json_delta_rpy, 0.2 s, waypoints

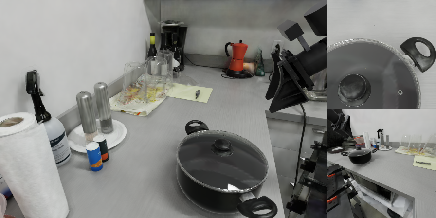R 340 8 267, 73 2 -68, 1 -100 -2, 74. Camera 453 525 494, 28 -83 -48, -95 -32 0

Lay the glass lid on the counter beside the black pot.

{"arm": {"position": {"x": 0.7, "y": 6.2, "z": -12.3}, "rotation": {"roll": -0.3, "pitch": 0.7, "yaw": 0.8}}}
